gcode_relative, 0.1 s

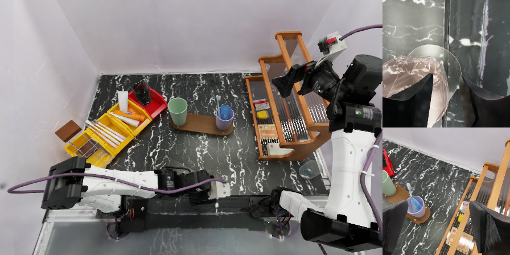R 324 -279 407, 89 42 -18, 43 -90 0, 89. L 42 -26 72, 7 -63 -78, -100 -4 -5, 34. Camera -123 11 849, 51 2 -86, 0 -100 -2

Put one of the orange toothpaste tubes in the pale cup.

T1 G91 G1 X0.0 Y0.0 Z0.0 A0.0 B0.0 C0.0 S90.2
T2 G91 G1 X0.5 Y8.0 Z9.9 A0.9 B0.1 C-0.1 S34.3
